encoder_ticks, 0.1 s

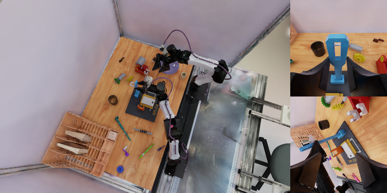R joints -12 67 51 -27 -28 58, 326 -268 195, 74 31 -60, -48 -38 -79, 83. L joints -59 126 88 38 -60 2, 419 -98 192, 100 3 -1, 3 -100 -4, 34. Camera 214 303 1349, 10 -28 -95, -94 -34 0
1913,2806,2634,1743,1732,2710,83,1379,3480,3052,2482,1364,2075,34

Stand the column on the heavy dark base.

1913,2806,2634,1743,1732,2710,84,1380,3477,3052,2494,1360,2066,0
